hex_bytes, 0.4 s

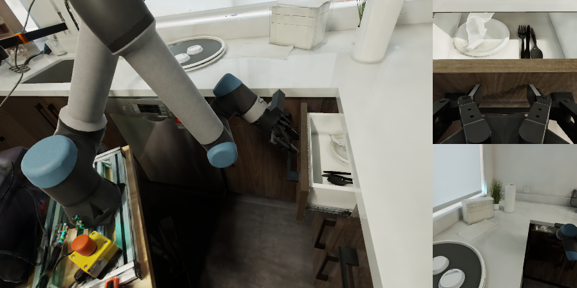R 170 490 497, 68 71 -20, -28 0 -96, 61. Camera 420, -11 67 73, 99 16 0

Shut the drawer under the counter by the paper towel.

8D27FE8D1800800800487
